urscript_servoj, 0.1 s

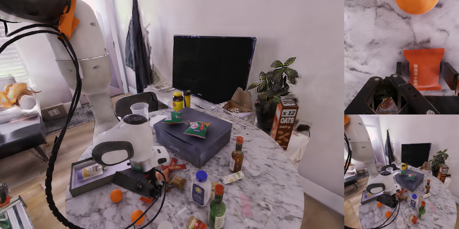R joints -3 32 0 -147 28 180 -45, 398 -59 9, 0 0 -100, -24 97 0, 60. Camera 150 -427 588, 66 59 -47, 64 -76 -6
servoj([-0.0474, 0.5540, 0.0023, -2.5707, 0.4836, 3.1445, -0.7818])
rq_move(81)

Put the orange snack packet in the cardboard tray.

servoj([-0.0443, 0.5438, 0.0011, -2.5775, 0.4843, 3.1422, -0.7807])
rq_move(91)
